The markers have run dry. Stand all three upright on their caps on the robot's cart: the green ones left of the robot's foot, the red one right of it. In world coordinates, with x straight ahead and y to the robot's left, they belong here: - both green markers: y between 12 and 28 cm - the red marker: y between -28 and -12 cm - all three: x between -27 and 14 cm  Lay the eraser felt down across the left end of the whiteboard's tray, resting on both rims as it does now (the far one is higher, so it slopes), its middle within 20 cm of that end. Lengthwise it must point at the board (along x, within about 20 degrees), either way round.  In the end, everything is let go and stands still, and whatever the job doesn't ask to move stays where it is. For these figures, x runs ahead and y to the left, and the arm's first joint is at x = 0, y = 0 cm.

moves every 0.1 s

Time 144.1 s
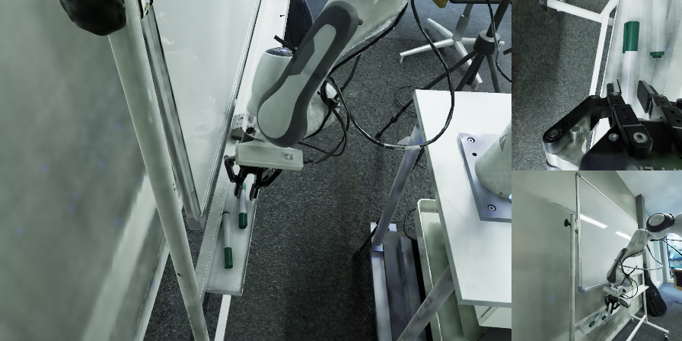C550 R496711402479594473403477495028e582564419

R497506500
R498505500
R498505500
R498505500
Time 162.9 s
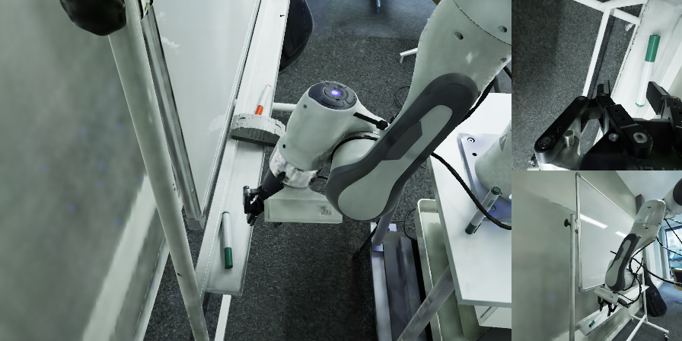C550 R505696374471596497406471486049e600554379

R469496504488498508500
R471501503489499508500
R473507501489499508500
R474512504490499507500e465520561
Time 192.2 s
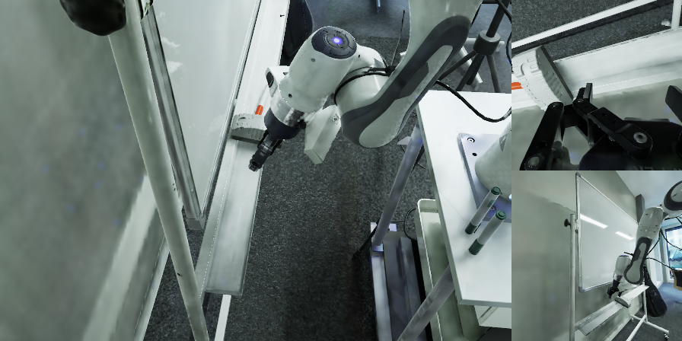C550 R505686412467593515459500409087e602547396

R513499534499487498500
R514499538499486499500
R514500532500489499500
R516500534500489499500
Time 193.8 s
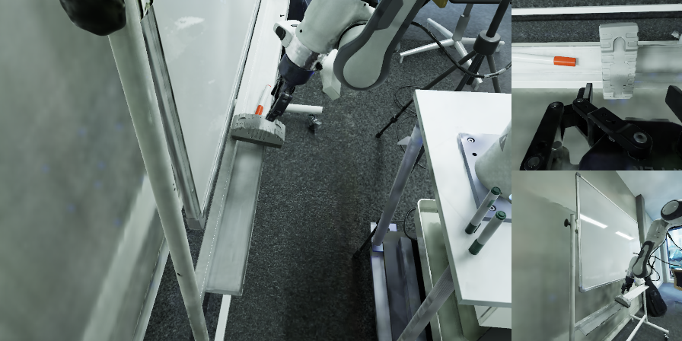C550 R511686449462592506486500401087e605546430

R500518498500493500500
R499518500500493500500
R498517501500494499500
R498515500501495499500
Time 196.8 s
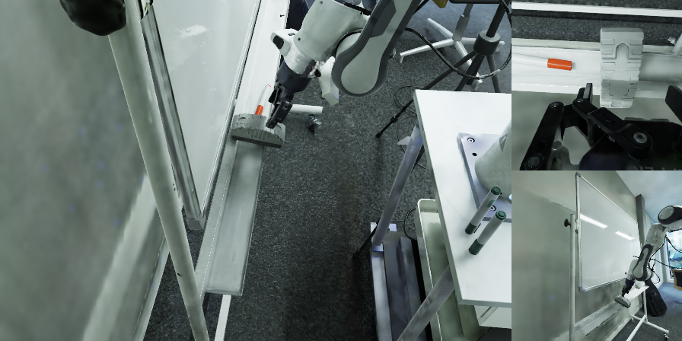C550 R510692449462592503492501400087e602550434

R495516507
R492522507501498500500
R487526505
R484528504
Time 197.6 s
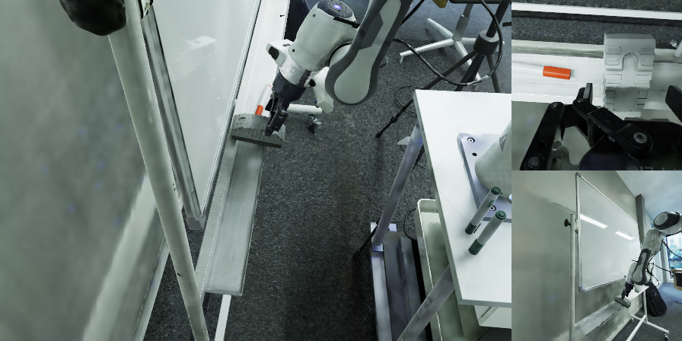C550 R508700451462593503493500400087e596556437

R489515504
R489515503
R490515503
R490515503
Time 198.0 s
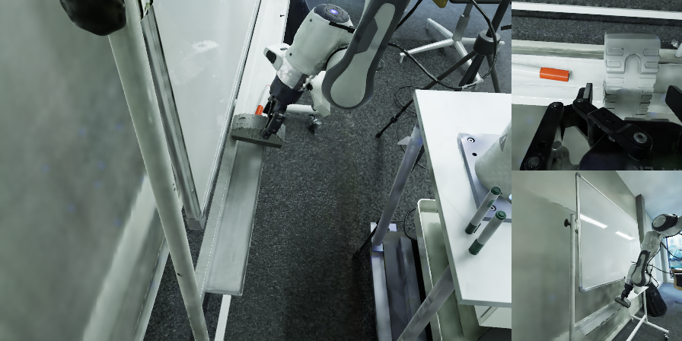C550 R507703451462593503493500400087e594558437

R490516503
R490515503
R491512503
R492510503
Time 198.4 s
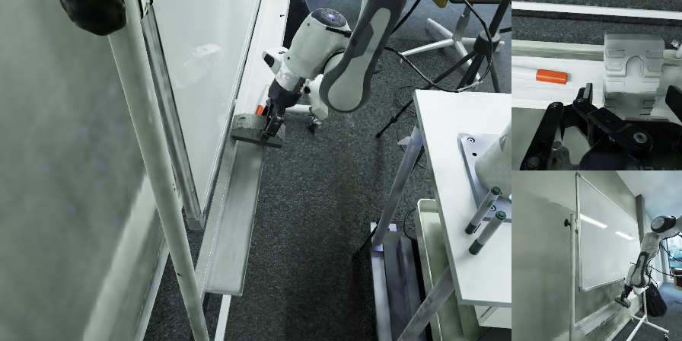C550 R506705451462593503494500400087e592560438

R493508503
R494507503
R494506503
R495506503
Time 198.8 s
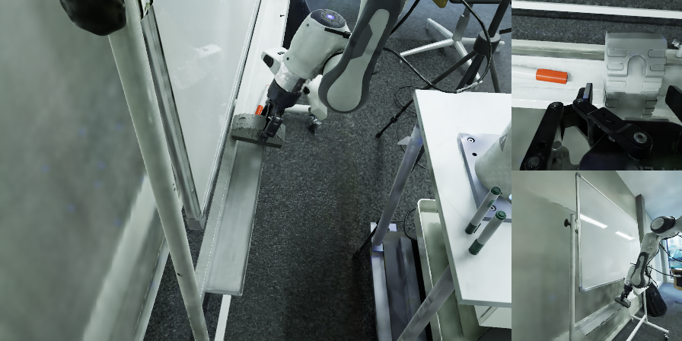C550 R505705451462593503494501400087e591560437

R495506502
R497505501
R498503501
hold
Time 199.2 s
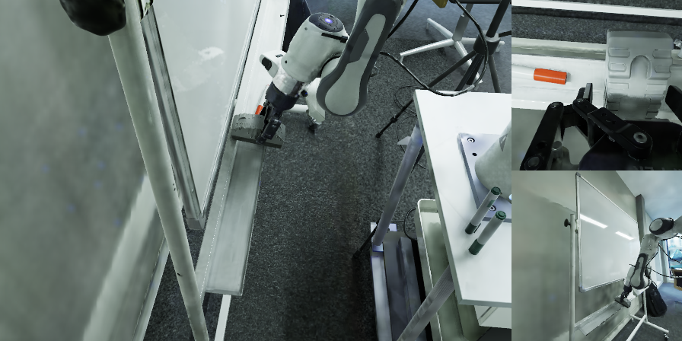C550 R504707451462592504494501400087e590562437

hold
hold
hold
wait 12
R501499500499500500460
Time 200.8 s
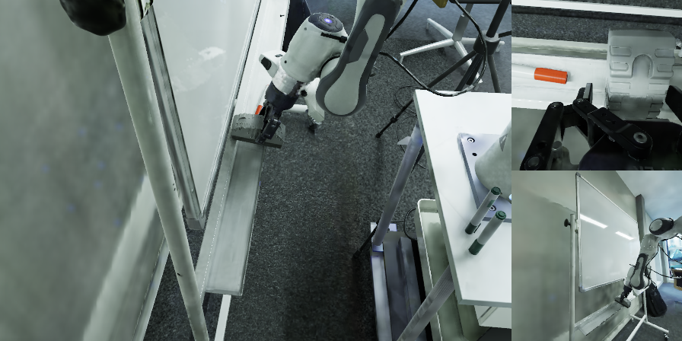C550 R504707452462592504494502400086e590562437

R501499500499500500460
R501499499500500499460
R502500499500500499460
R501500498500500499460
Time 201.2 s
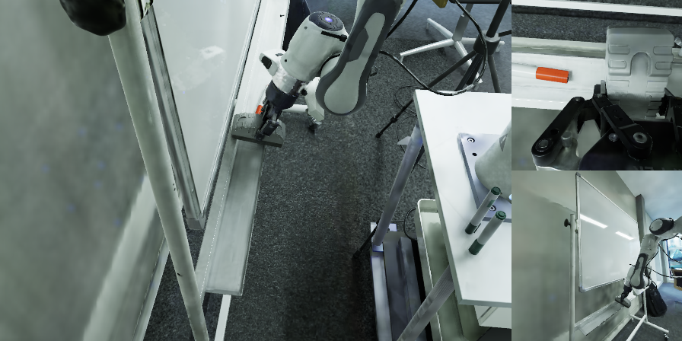C550 R504707452461592503494501400055e590562438

R502500498500500499460
R502501498500500499460
R502501498500500499460
R501501498500500499460
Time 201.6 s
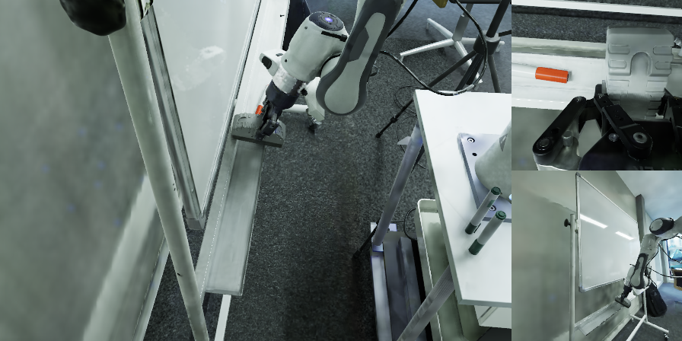C550 R504706452461592503494501400053e590562438

hold
hold
hold
hold
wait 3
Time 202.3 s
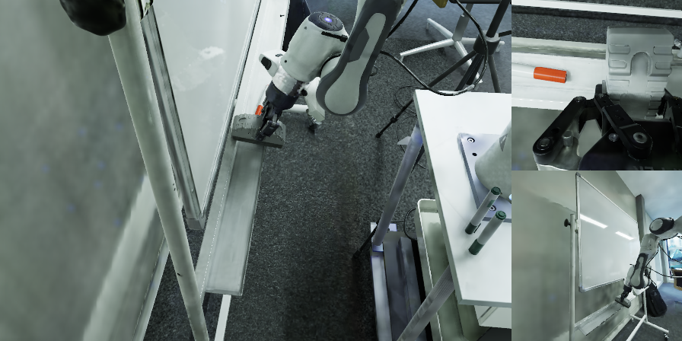C550 R504706451462592503495501400053e590561437

hold
R505483496
R510466492
R507463477
R503465463
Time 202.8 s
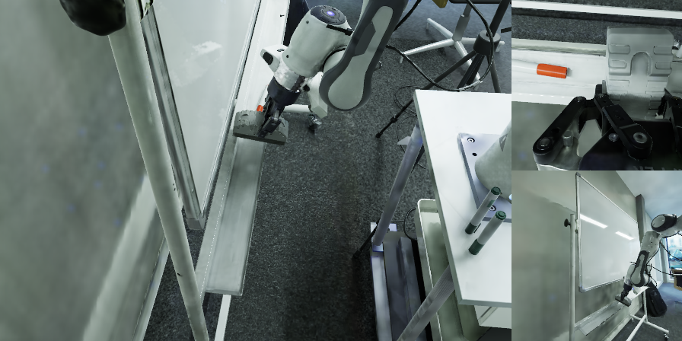C550 R505701449463593504494502400053e593557434

R500473455
R497483450
R496490451
R494494453500502501490
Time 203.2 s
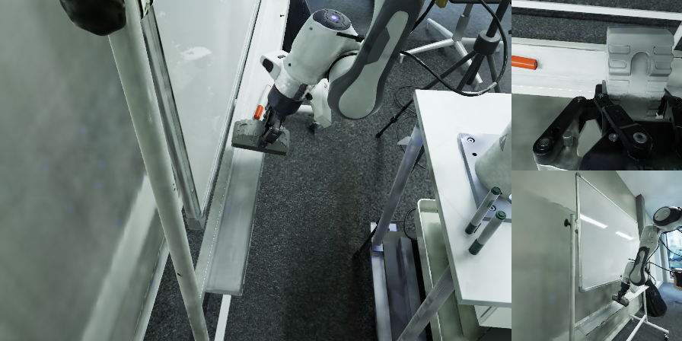C550 R505697434463593503495501400053e594553424

R492495453
R490495454
R490495454
R490495454
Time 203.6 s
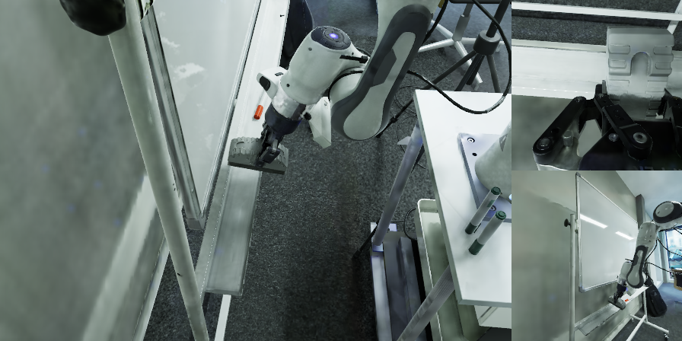C550 R504697419464593504494501400053e593552412

R489495454500502502490
R489495454
R488495454
R486496454
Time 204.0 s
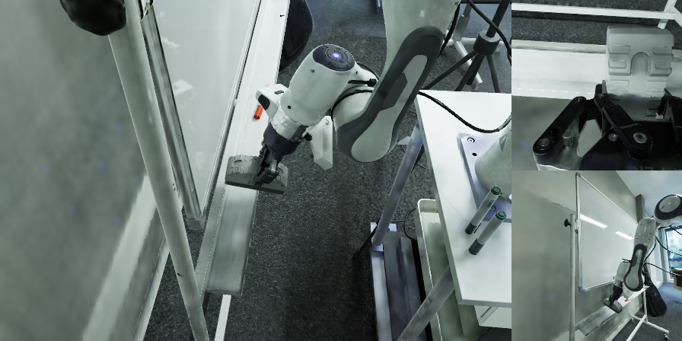C550 R503696404463593504493501400053e593552401

R485496454
R483497454499501502490
R482499454
R482501454
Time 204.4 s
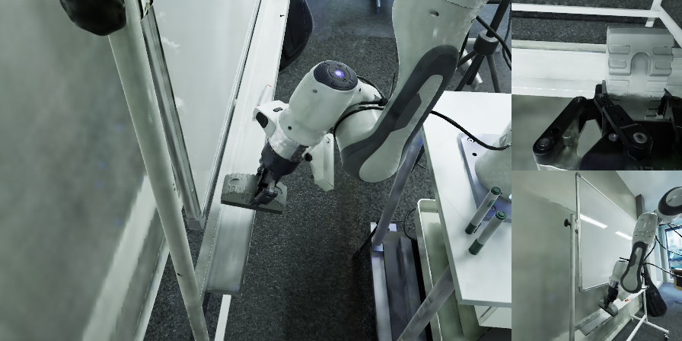C550 R502694390463593503492500400053e595552392

R481503454500502501490
R480505455
R480507458
R481507468
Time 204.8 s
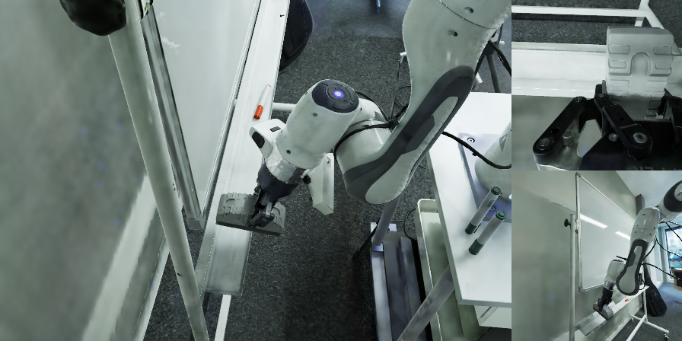C550 R500694376463593503491500400053e597554384

R480513477
R480516485
R480519489
R480519490
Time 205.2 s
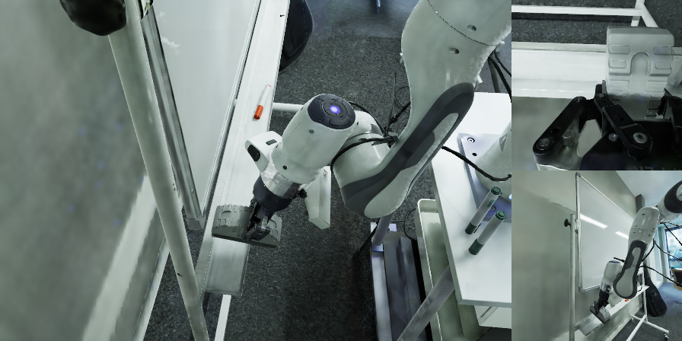C550 R498696371463593504491500400053e596556380

R482517491
R483516492
R484515494
R485516495
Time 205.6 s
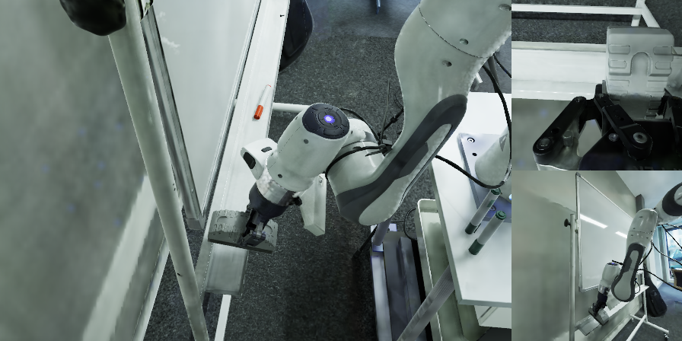C550 R496698370463593504490501400053e594559378

R485516496
R486516496
R487513496
R488511496
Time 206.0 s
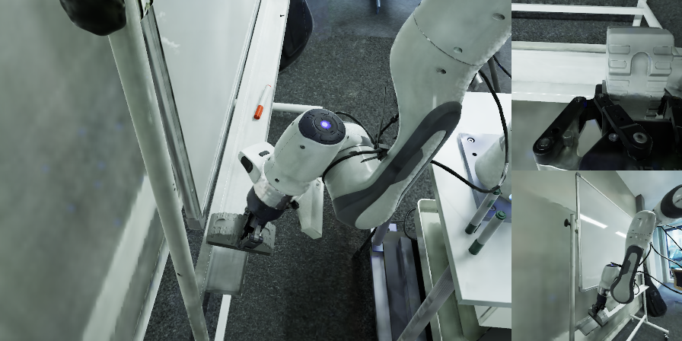C550 R496700370463593505490502400053e593561377

R489509496
R489508496
R489508496
R490507497
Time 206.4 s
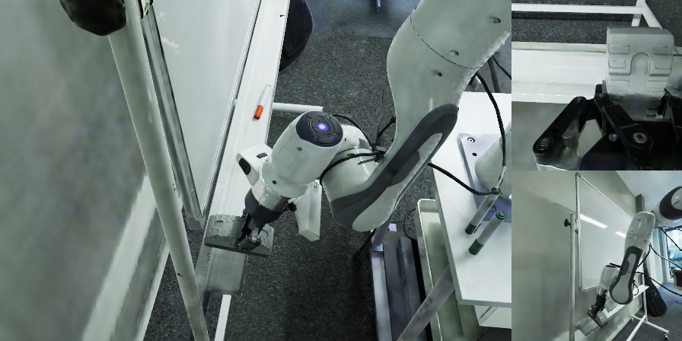C550 R494702369463593505490501401053e592562377

R493506498
R495503499
R497500500
R499498500
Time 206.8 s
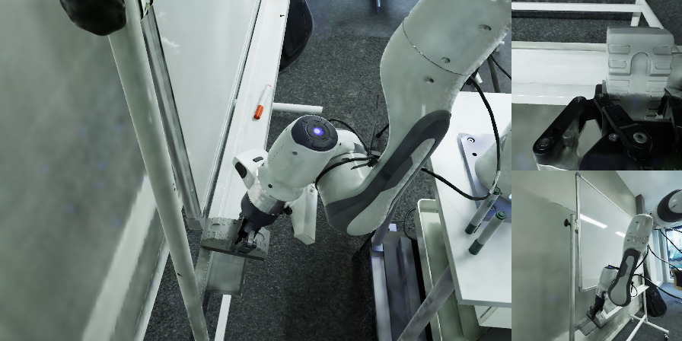C550 R493703369463593504490500401053e590564377

R500497500
R501498500
R502498500
R502499500
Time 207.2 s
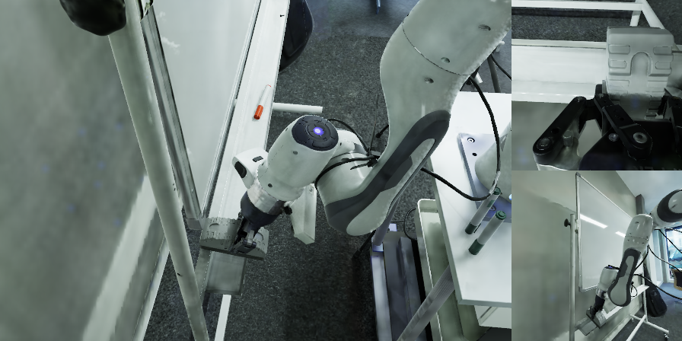C550 R492703369462592504491500400053e590564377

R503499500
R503499500
R503499500
R503499500
R503499501
R503499501
R503499501
R502499500
R502498500
R501498500
R501498500
R501501500
R501504500
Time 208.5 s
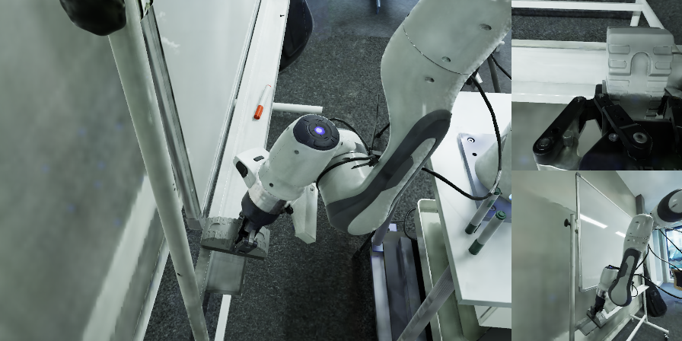C550 R493703369462592504491500400053e591564377

R500507500
R500509499
R499510500
R497511500
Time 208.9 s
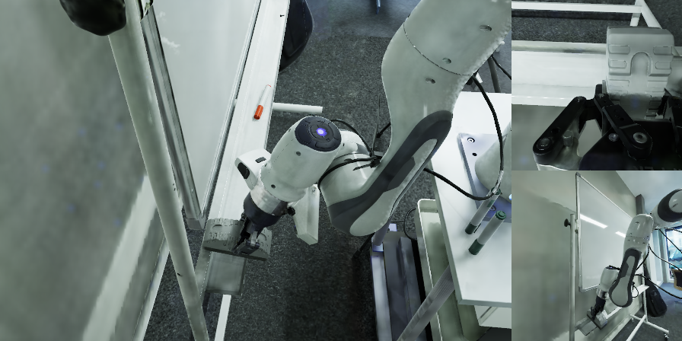C550 R494704369462593504491500400053e591564377

R496512501
R496513502
R495514502
R495514502
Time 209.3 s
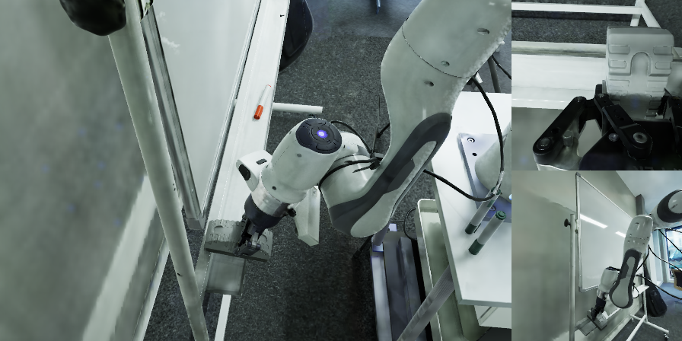C550 R494705369462593504491500400053e590564377

R494514501
R494514501
R493512500
R493511500
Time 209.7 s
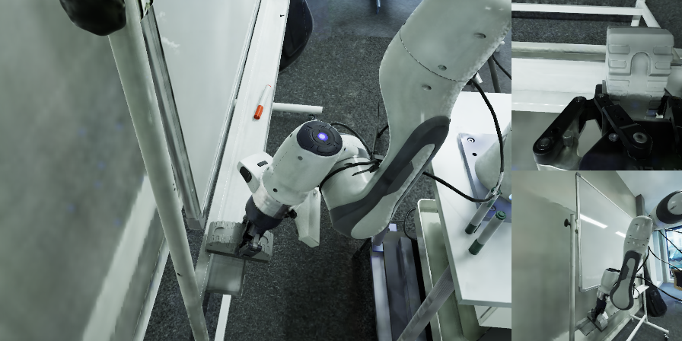C550 R495706369462593504491501400053e589565377

R492509500
R493509501
R493509501
R493509501
R493509500
R494509500
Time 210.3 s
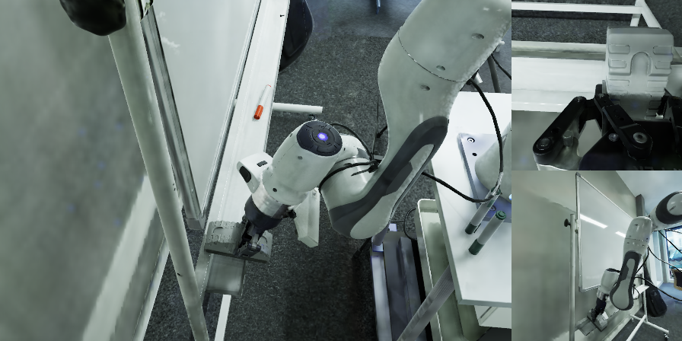C550 R494706369462592504491500400053e589565377

R500500500
R500500500
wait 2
R500500500500500500521
R501499500500500500521
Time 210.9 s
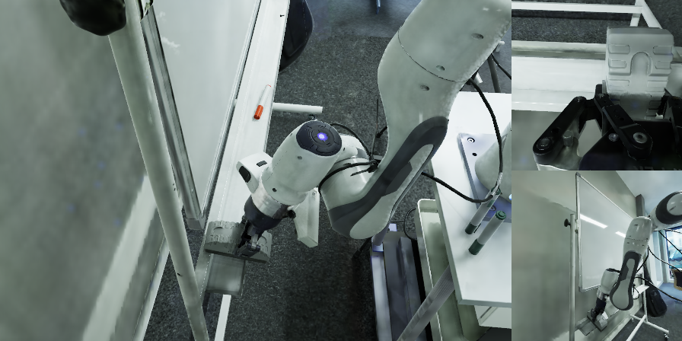C550 R494706369462592503491500400056e589565377

R506487499498502500521
R511475499497503499515
R516462498495505499506
R523452498494506498500
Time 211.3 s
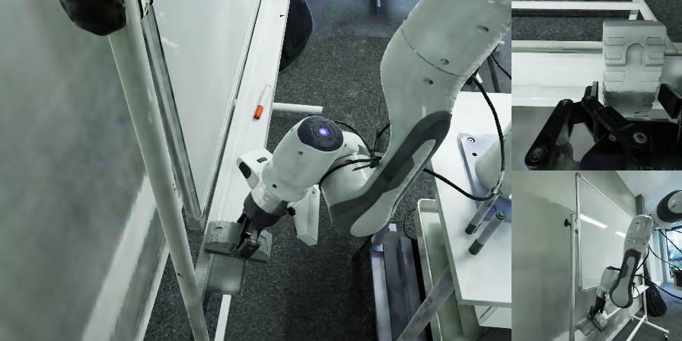C550 R493702368460592502489498401074e591563378

R530446505492509497500
R536444511490511495500
R535457526488514494500
R532470539486515493500
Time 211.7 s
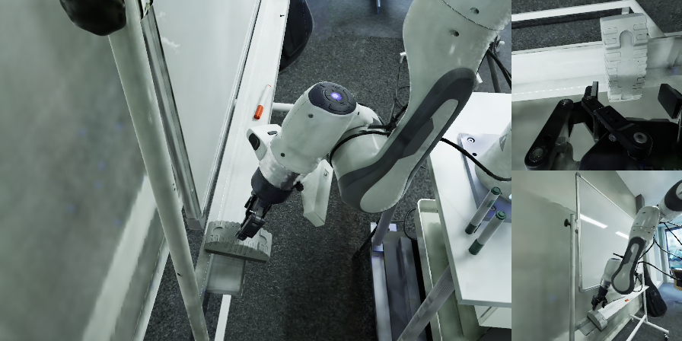C550 R497690371461592498477488403074e597553386

R527482542487514494500
R522489547488513494500
R520492546488513495500
R518493540489512495500
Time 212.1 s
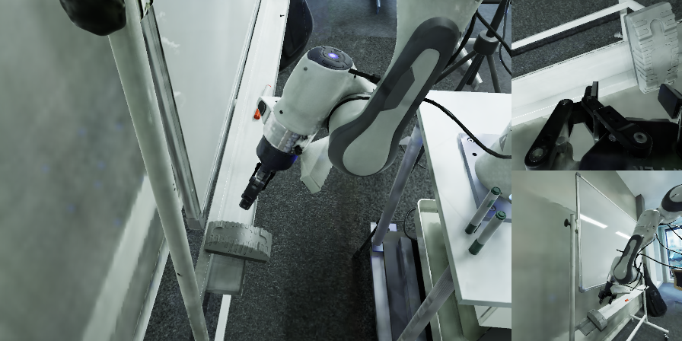C550 R500688386464593492461477411074e598549400

R518493541489512495500
R517493541489512495500
R517493540489512495500
R517493541489512495500
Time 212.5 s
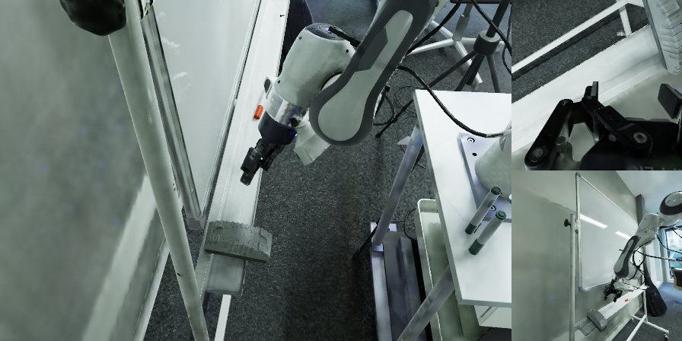C550 R501688400466593487447469421074e598548413

R516494542490513496500
R516494541490513496500
R515496541490513495500
R514497541490513495500
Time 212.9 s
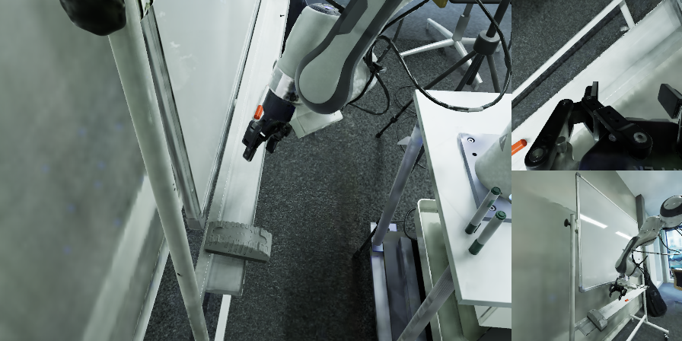C550 R504688415466593484434464434074e600548421

R512497540491513495500
R509496540491514496500
R507497540491514496500
R506498542491514496500
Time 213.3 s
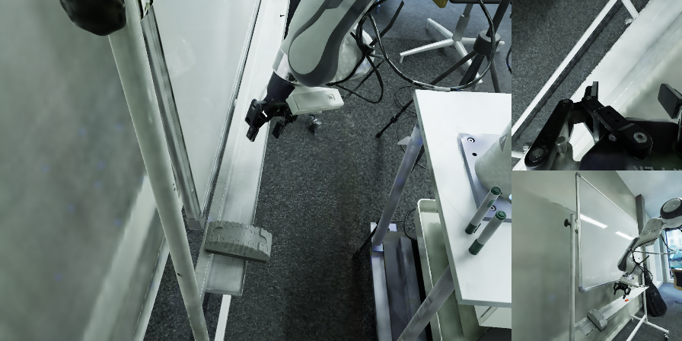C550 R506689428467593482423462448074e602548427

R504498529493510497500
R503499530493511497500
R503501531493513496500
R503503537492515495500
